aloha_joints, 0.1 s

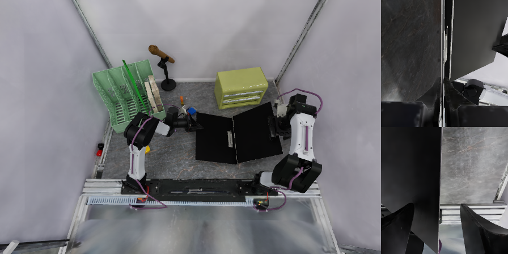R joints -21 78 74 -74 -2 -20, 216 -392 168, 21 -4 -98, -1 -100 4, 61. L joints -25 121 53 43 50 -66, 336 -20 56, 20 -94 -27, -1 -28 96, 2. Camera -165 7 948, 49 3 -87, 1 -100 -3
[-0.436, 2.114, 0.929, 0.745, 0.872, -1.148, 0.03, -0.371, 1.363, 1.292, -1.292, -0.040, -0.351, 0.72]

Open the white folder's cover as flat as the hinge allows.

[-0.436, 2.114, 0.929, 0.745, 0.872, -1.148, 0.00, -0.485, 1.487, 1.166, -1.037, -0.078, -0.468, 0.70]
